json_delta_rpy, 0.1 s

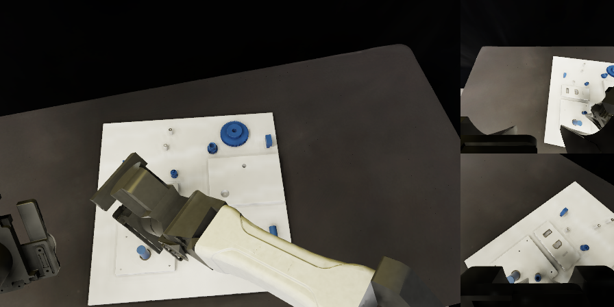R 369 78 68, 45 39 -81, 66 -76 0, 33. L 336 252 210, 71 1 -70, -1 -100 -2, 74. Camera 146 -1 754, 44 -11 -89, -25 -97 -1

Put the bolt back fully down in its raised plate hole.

{"right": {"position": {"x": 0.1, "y": 0.1, "z": -2.4}}}
